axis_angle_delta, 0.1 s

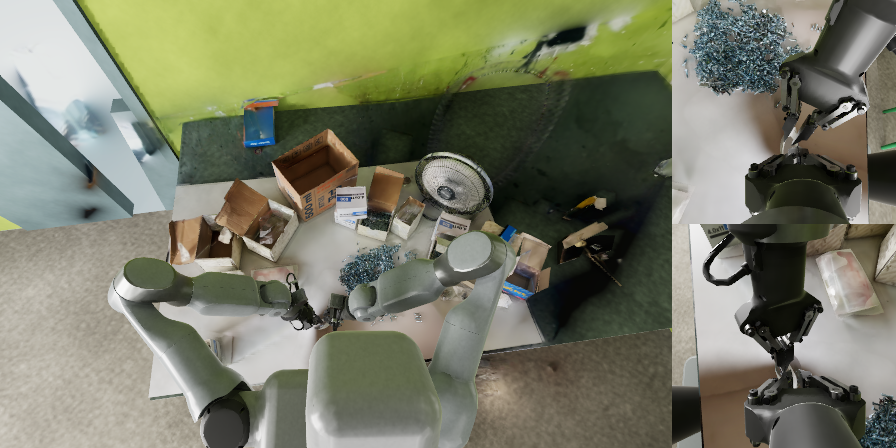R 286 35 80, 4 40 -91, 99 -10 0, 13. L 270 45 72, -5 -48 -88, -93 -29 21, 1. Camera 42 9 1288, 45 -2 -89, -1 -100 1

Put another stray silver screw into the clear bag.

right position: 0.1 -0.8 1.6; rotation: -1.00 -0.10 -0.02 0.9; gripper: 1.4
left rotation: -0.28 0.56 0.78 0.1; gripper: 0.0
